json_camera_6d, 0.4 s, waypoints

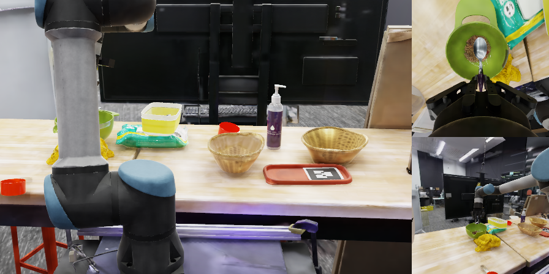R -404 -111 1483, -21 98 6, 81 20 -54, 15. Camera 563, 0 -94 -35
{"arm": {"position": [-0.404, -0.111, 1.483], "rotation": [0.544, 0.066, 0.837, 0.813, 0.204, -0.545], "gripper": 0.015}}

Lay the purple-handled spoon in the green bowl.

{"arm": {"position": [-0.412, -0.096, 1.498], "rotation": [0.553, 0.079, 0.829, 0.806, 0.202, -0.556], "gripper": 0.000}}
